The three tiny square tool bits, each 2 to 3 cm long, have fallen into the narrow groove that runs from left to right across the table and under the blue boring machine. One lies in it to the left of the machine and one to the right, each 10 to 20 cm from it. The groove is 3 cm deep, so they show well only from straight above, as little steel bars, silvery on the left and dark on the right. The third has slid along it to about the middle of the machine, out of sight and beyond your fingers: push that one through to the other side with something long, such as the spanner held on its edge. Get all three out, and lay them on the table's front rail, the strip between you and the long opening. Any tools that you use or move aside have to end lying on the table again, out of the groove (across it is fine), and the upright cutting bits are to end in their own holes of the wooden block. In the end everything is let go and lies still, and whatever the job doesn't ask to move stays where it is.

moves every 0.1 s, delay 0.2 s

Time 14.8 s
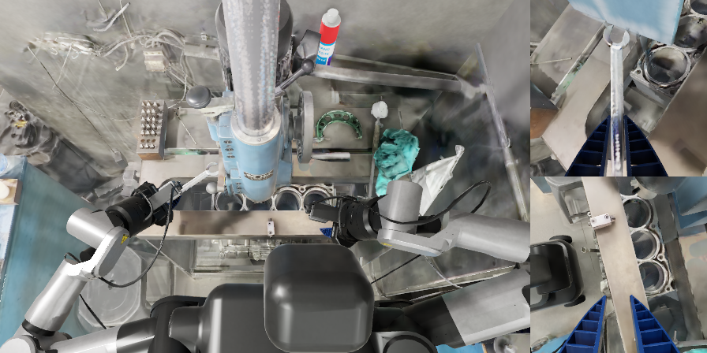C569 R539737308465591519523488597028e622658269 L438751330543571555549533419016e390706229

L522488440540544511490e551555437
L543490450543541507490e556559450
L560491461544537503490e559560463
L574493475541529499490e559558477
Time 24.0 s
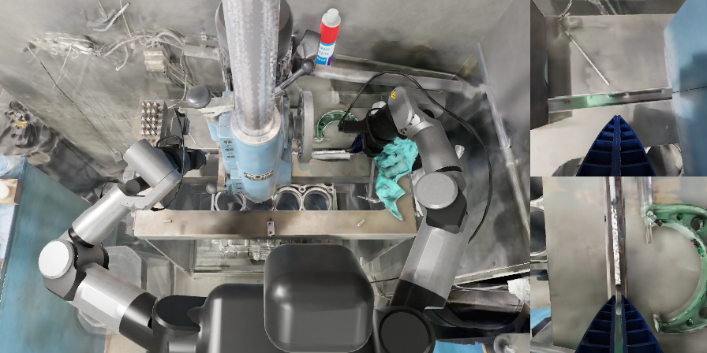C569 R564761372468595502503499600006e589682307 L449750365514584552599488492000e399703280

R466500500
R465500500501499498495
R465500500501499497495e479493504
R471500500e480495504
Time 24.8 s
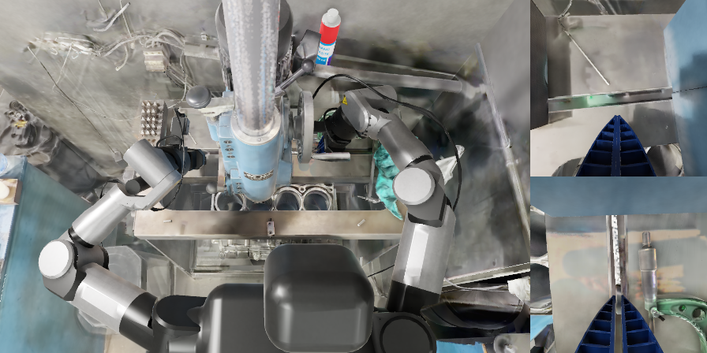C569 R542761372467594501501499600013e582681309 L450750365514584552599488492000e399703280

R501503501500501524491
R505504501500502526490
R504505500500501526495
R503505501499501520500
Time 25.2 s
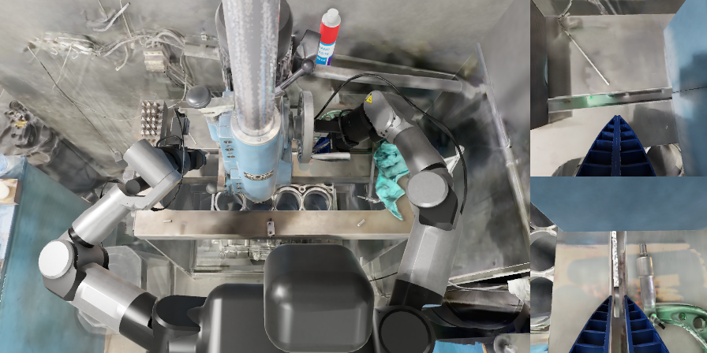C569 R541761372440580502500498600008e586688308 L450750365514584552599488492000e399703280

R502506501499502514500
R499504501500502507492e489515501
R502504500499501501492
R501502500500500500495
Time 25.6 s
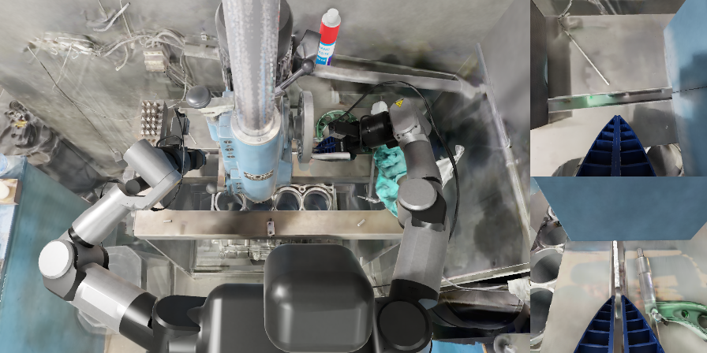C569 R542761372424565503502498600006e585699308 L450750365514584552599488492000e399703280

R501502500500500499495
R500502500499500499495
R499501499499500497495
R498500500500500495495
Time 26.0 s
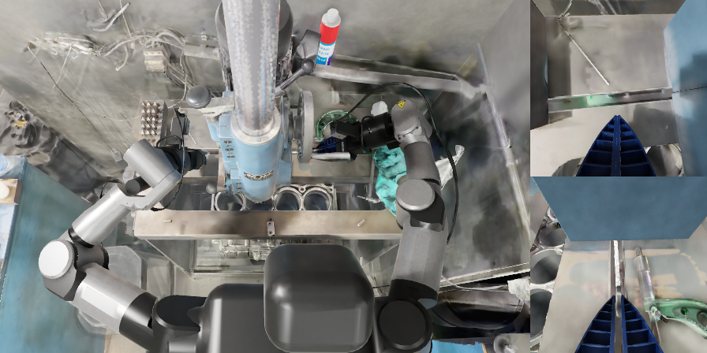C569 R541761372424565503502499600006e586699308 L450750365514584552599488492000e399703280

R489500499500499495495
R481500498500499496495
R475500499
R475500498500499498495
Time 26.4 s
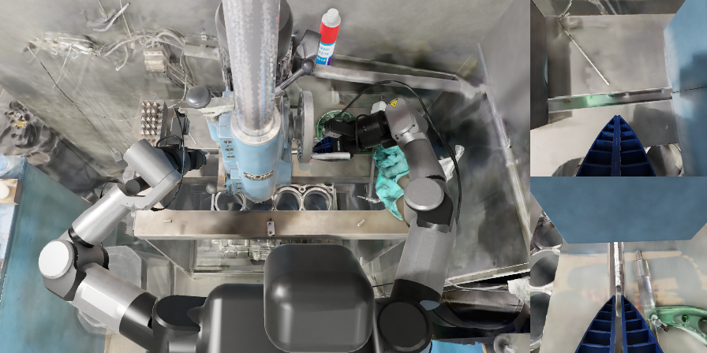C569 R536761372428569503502499600006e588695307 L450750365514584552599488492000e399703280

R474500499500499497495
R472500498
R478500499500499498495
R485500499500500498495
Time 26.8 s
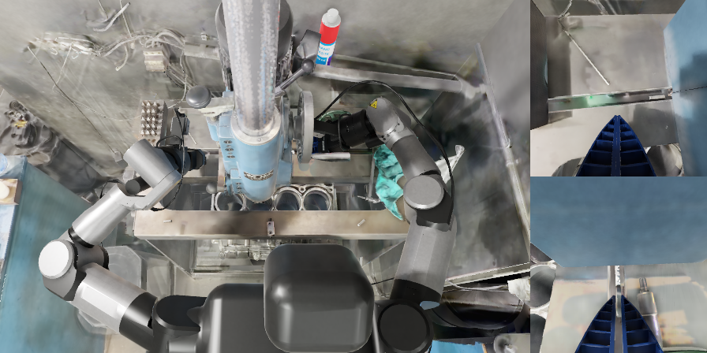C569 R527762372430571502502499600006e587693308 L450750365514584552599488492000e399703280

R493500500
R497500500
R497500500
R498500499
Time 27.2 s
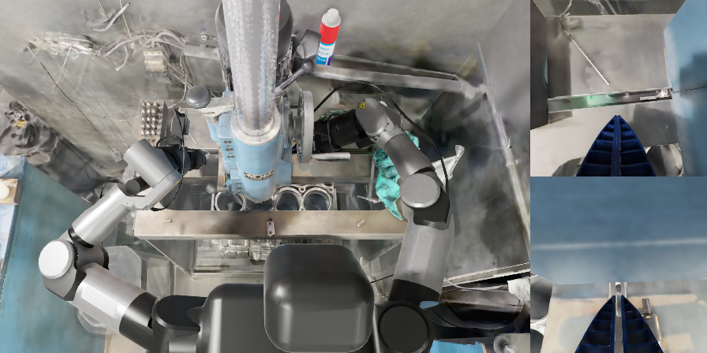C569 R524762372431573502502499600006e585692309 L450750365514584552599488492000e399703280

R498500499
R497500499
R498500499
R498500499
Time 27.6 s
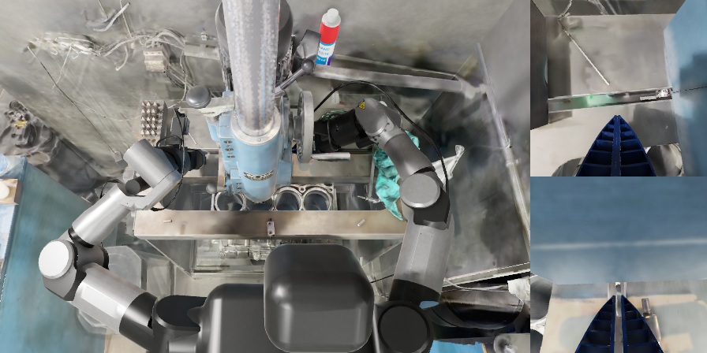C569 R524762372432573503502499600006e585691308 L450750365516585551599487492000e401704282

R498500499
R498500499
R498500499
R498500499
R498500499
R506500499500500498495 L508504503494502496500
R514499499500500496495 L517507505489503491500
R531499500500500492495 L526511509483504486500
R544499502500500488495 L532514511478505483500e533500537
R550498503500501485495 L536513513476505481500e543496542
R551497503500501484495 L535512514477505482500
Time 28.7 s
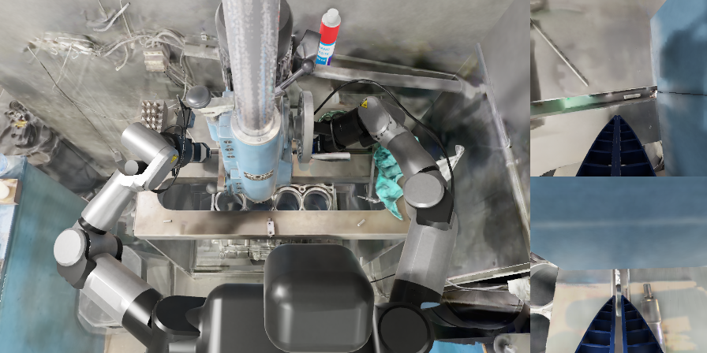C569 R535761371441581501501499600006e587687308 L462755368537589525593464491000e412705293

R552497502501501482495 L529516510482503487500
R553498502501502480495 L522520506487502491500
R552497501500501479495 L514522503493501496500
R552498501500500478495 L509523502496499500500
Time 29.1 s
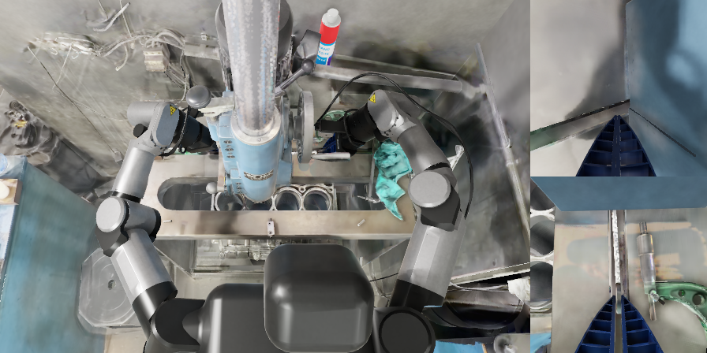C569 R553761372461592502502499600006e587682307 L471761371553585503585447496000e427704304

R548497502500501479495 L505518500
R545497500500501481495 L501512499
R529488501500501490495 L494507499500500504500
R513479500 L489505499499500508500e496490500
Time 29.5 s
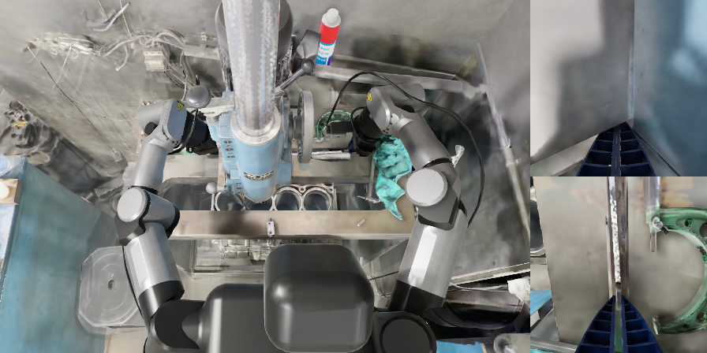C569 R572760372490599501502499600006e586677307 L474767372553585501585447499000e435704308

R505476502501501502495 L486502499500500511500e496486501
R503478502501500503495 L481501499500500514500
R503486502 L482501499500501513500
R502494502 L484501500500501512500
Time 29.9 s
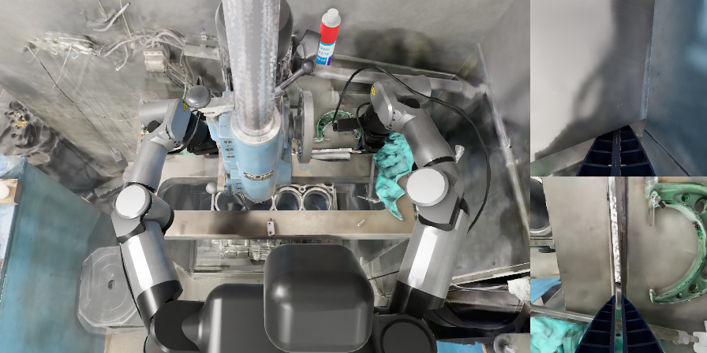C569 R575752371490600501501499600006e585674307 L468769372539592501592461499000e434701308

R502498501 L485501500500500511500
R502498501 L487500499500500510500
R502498501 L492500499500500506500
R502498501 L497500500e501493501
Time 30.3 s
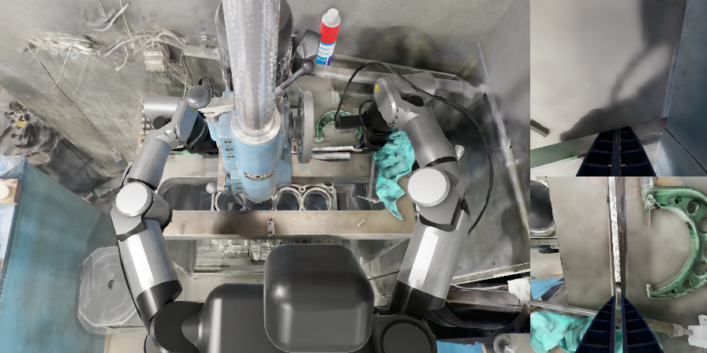C569 R575752371490600501501499600006e585674307 L463769372526597501597474499000e434698308

R502499501 Le501494501
L497500500
hold
hold
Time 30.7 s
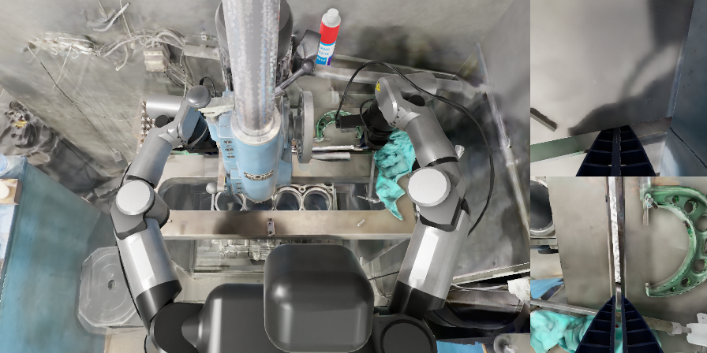C569 R575752372490599501502499600006e585674307 L462768372524597501597476499000e434697308

L499502499
L499502499
hold
hold
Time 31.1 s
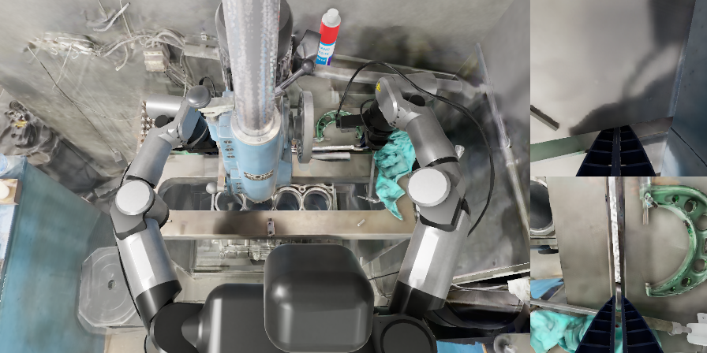C569 R575752372490599501502499600006e587673306 L462769372524597501597476499000e434697308

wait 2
R500499496506500500495 L500496500500500502514
R500499493511500500495 L499492501499500505506
R502498486516499500495 L494492501500501509521
R499499486513498501495 L495496501500501506518
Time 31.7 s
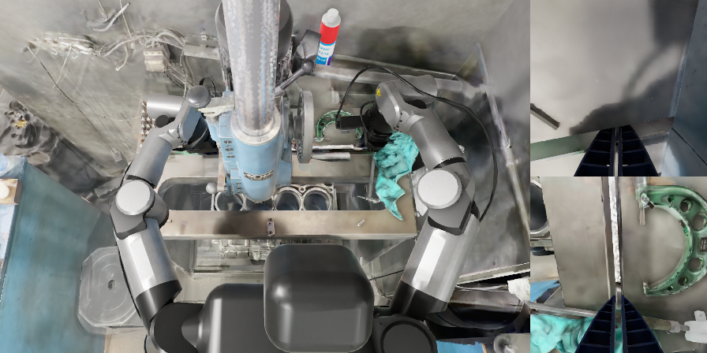C569 R575751372490599510503490599006e593669302 L462768371521598500598479500007e435696308

R497500481516497501495 L493498500500501506511
R498501484523499500495 L489499501500500509523e506488502
R497503477523498501495 L488498501500500511522e508487502
R498505480520498500495 L489501502501500508514
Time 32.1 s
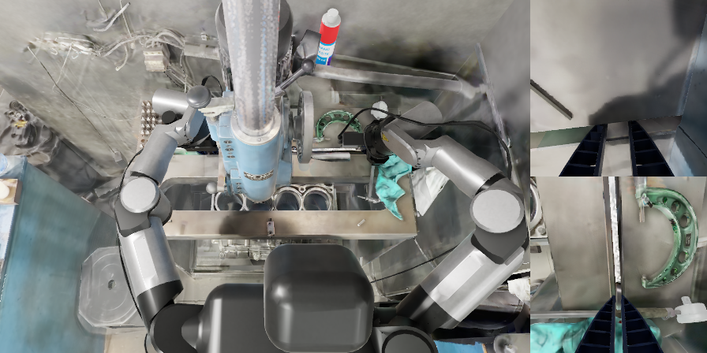C569 R576751367491592538503462593006e609660288 L459767371511599499599489499034e437694309

R495505484512498501495 L497502501
R496506485511498501495 L498505500500500502500
R497503490512499501495 L498504500
R496508486511499501495 L500504500
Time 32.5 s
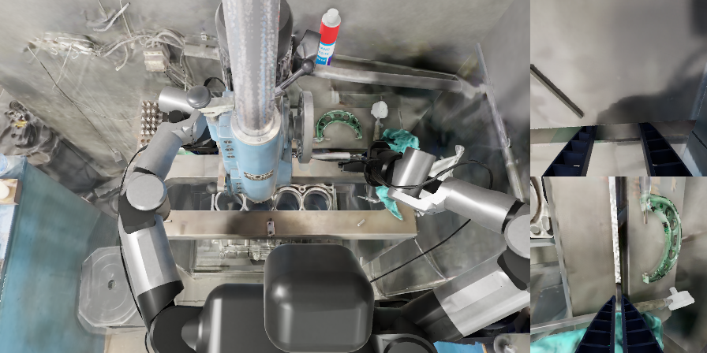C569 R576751363490579560502440580006e618660277 L456768372503600500600497499047e439692310

R496507488513499500495 L499503500e503494501
R498511489507499500495 L499502500e503493501
R498513493 L497499501
R499506499500500500516 L500499501500500500469
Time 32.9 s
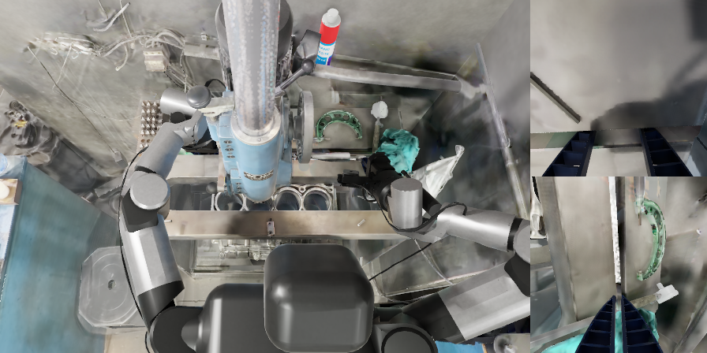C569 R575754359489569572501428570006e622665274 L456769371503600500600497499047e439691310

R499504499499500499516 L501499501500500500469
R498501499500500500512 L501499500500500500482
L500499501500500500487
L500499501500500500487
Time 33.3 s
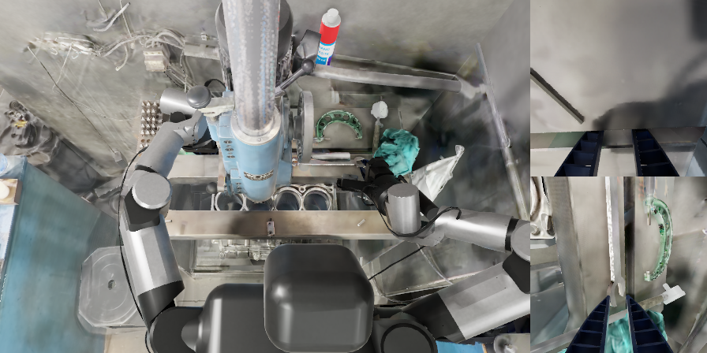C569 R575755359490569572502428569021e623666275 L456769372502600500600498499030e440691310

L500499500500500500487
hold
hold
hold
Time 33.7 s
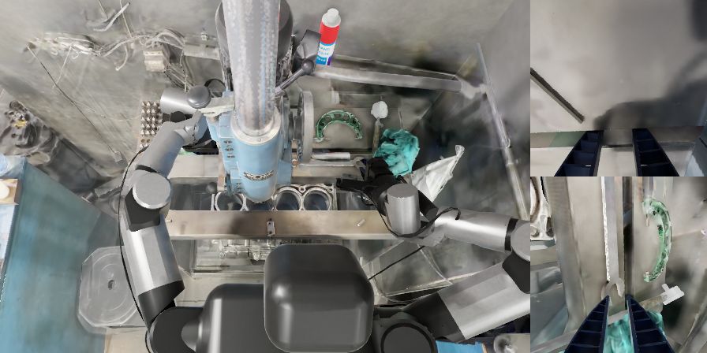C569 R575756359489569572502428569021e623666274 L456769372502600500600498499030e440690310

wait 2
R501493495 L500494500
R501486490 L500487501
R500471487 L499477501
R499460485 L498472500
R498461491 L497476499
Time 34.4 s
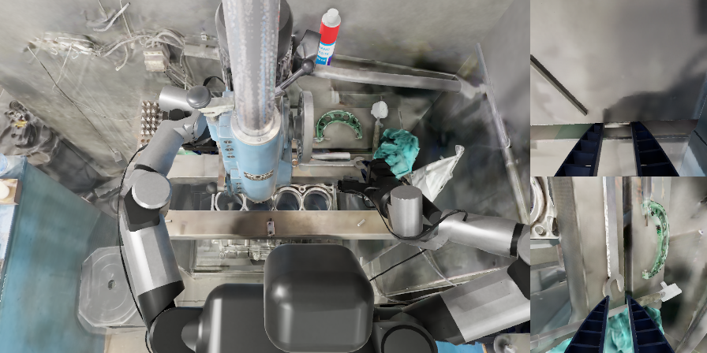C569 R576749353490570570502429571021e625665268 L455763372502600499600498500030e439688310

R497468495 L497482498
R498483498 L498491498e497489498
R498492501 L500497499e499492499
L498500500
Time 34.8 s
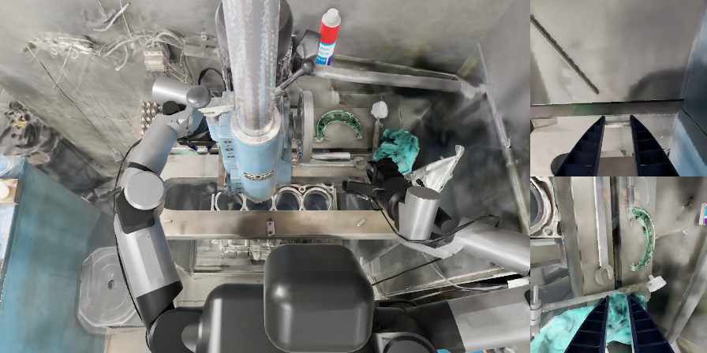C569 R575739351489569571502428570021e628664261 L455757371503600500600497500030e438684309

hold
hold
hold
hold
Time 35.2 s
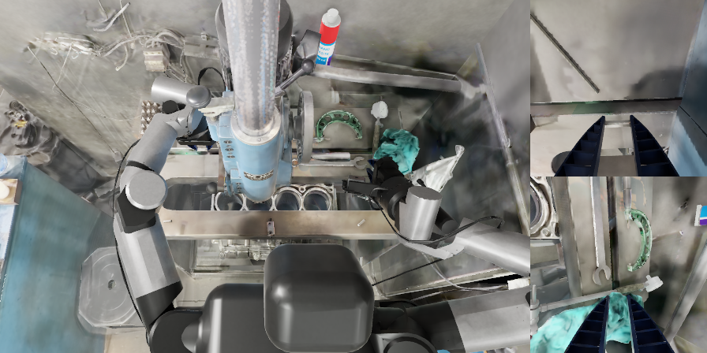C569 R575739351489569572502428570021e628663261 L454757371502600500600498500030e436682308

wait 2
L496498493
L492497487502500500490
L482492472504500501490
L476489459504500502490
L478490451504501502490e450473459
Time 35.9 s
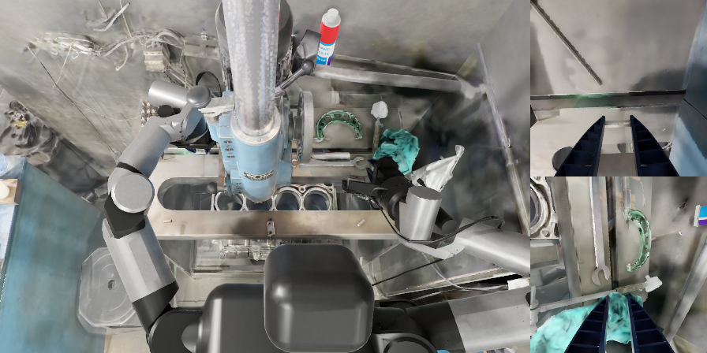C569 R575739351489569572502428570021e628663261 L451755365502600503600498500030e428678303

L484493447503501502490e458477458
L492497443
L498500443
L500502442
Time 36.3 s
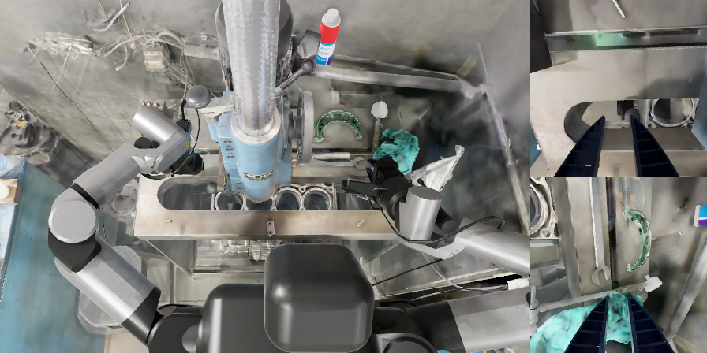C569 R575739351489569572502428570021e628663261 L444752340500600506600500500030e408669286

L500502442
L500509454
L500516467
L500518481
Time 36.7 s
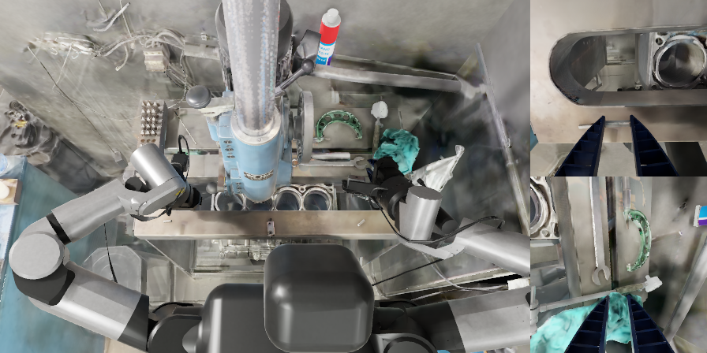C569 R575739351489569572502428570021e628663261 L445755320500600507600500499030e400668275

L499517490
L499511497
L499507498
L499504500500500500514
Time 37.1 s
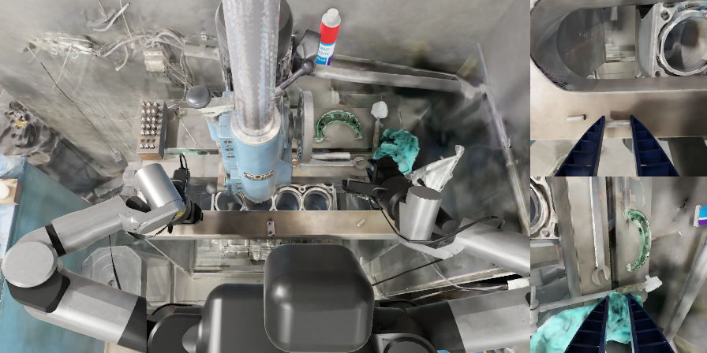C569 R575739351489569572502428570021e628663261 L445760316500600507600500499030e398669272

L499502499500499500511
L500501499500500500507
hold
hold
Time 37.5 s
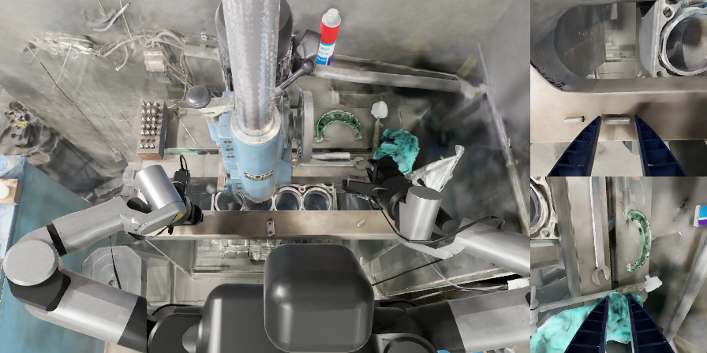C569 R575739351489569572502428570021e628663261 L445761316500600507600500499040e398669272

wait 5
L500491499
L500482499
L494469491
L487460481
L489468483
